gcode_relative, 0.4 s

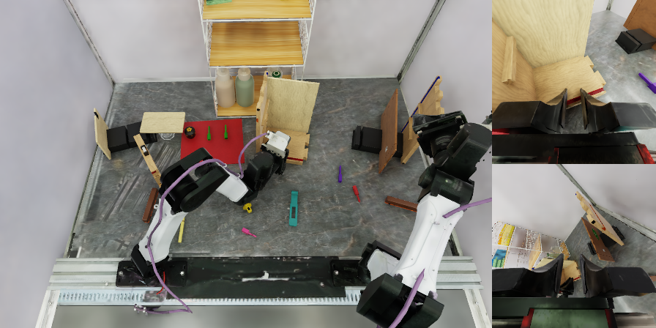R 300 -407 302, 94 -25 -25, -35 -58 -73, 35. L 386 -86 35, 84 -51 -19, -52 -85 2, 26. Camera -189 12 955, 50 2 -87, 0 -100 -3

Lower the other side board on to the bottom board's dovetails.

T1 G91 G1 X1.9 Y-24.5 Z-49.2 A-15.0 B3.9 C1.5 S35.6
T2 G91 G1 X0.0 Y0.0 Z0.0 A0.0 B0.0 C0.0 S25.9
